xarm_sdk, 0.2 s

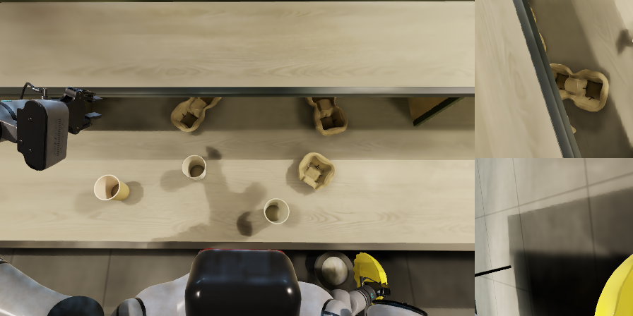R -31 -548 -199, 10 -75 -66, 10 66 -74, 6. L 399 300 375, 55 -22 -81, -75 30 -59, 32. Camera 143 -10 858, 29 1 -96, 1 -100 -1
right.set_servo_cartesian([-31.2, -548.2, -199.2, -131.5, 8.2, -179.4])
right.set_gripper_position(80)
left.set_servo_cartesian([399.2, 299.7, 375.5, -143.7, 0.2, -111.8])
left.set_gripper_position(417)

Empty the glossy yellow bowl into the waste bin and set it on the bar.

right.set_servo_cartesian([-56.7, -561.7, -167.3, -135.1, 10.2, -178.9])
right.set_gripper_position(0)
left.set_servo_cartesian([399.2, 299.7, 375.4, -143.8, 0.2, -111.8])
left.set_gripper_position(419)
